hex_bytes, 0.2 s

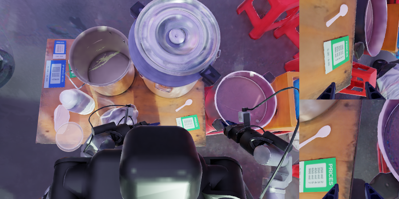R 354 989 74, -31 78 55, 95 28 14, 31. L 32 1015 65, 81 48 33, 48 -87 9, 35. Camera 1151, 0 98 18, 100 0 0

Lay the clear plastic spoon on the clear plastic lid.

800800800800800800B0C8647CD9727F18269FEA66
